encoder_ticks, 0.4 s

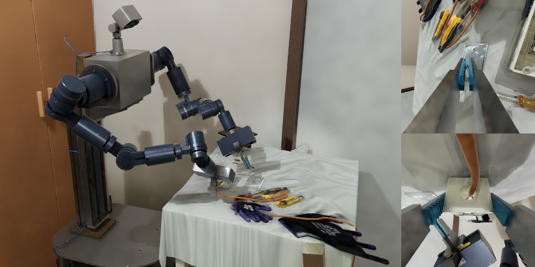R joints 142 -105 68 45 51 -72 -63, 500 -43 33, 7 76 -65, -100 9 0, 61. L joints -123 -103 147 -73 -1 66 24, 590 49 76, 55 -34 -76, -83 -16 -53, 5. Camera 994 -1677 871, -32 88 -34, 94 34 0
3659,850,2824,2559,2630,1228,1336,61,653,877,3719,1213,2032,2798,2326,5

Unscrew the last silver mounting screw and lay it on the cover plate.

3658,850,2825,2559,2632,1226,1335,53,651,911,3722,1229,1999,2741,2461,0
